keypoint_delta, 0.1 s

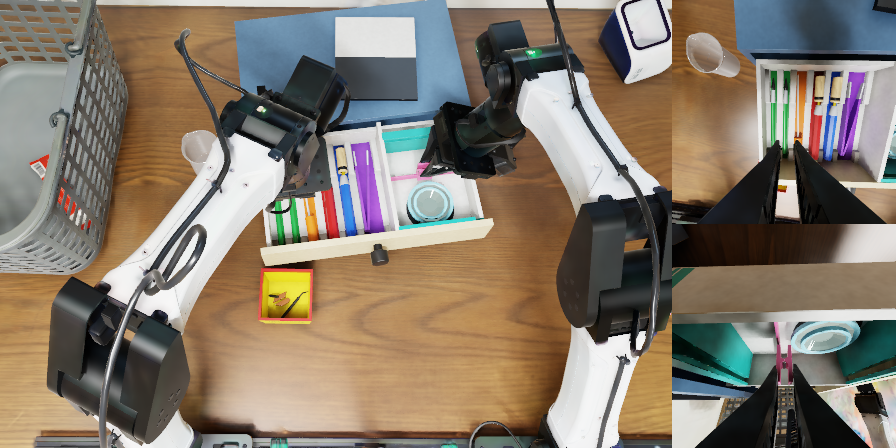R 134 785 367, -50 86 -6, 15 1 -99, 13. L -61 738 324, -4 97 25, 99 0 14, 15. Camera 898, 0 94 33, 100 0 0

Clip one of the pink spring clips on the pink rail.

R499491502493494493489495519 L500500500495500500504500501
